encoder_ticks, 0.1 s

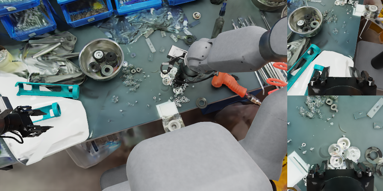R joints -104 -61 38 114 110 -19 -8, 415 -217 15, 14 15 -98, 75 -66 0, 43. L joints 64 38 -22 -115 -71 11 54, 356 256 187, 10 -46 -88, -97 -23 1, 49. Camera 59 27 1076, 30 -10 -95, -31 -95 0
862,1349,2475,3348,3297,1827,1953,43,2771,2477,1798,736,1241,2178,2661,49

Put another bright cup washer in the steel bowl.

862,1349,2475,3348,3297,1827,1953,20,2771,2477,1798,736,1241,2178,2661,50
